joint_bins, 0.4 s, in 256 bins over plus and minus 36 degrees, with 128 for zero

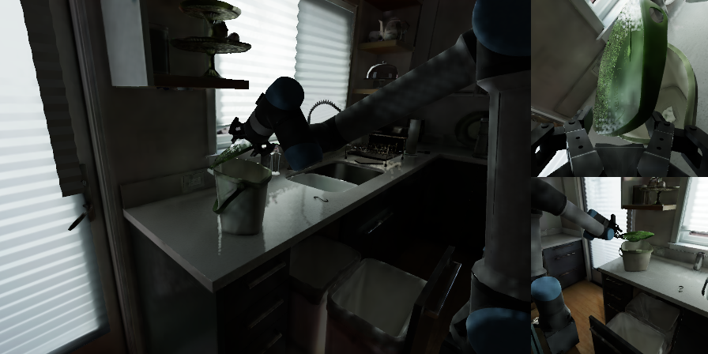R joints -170 -79 111 -177 -109 54, 639 172 322, 82 -18 -55, -51 -65 -55, 59. Camera -34 624 479, 75 -59 -30, -62 -79 3

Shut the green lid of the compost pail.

124 131 142 100 135 134 176
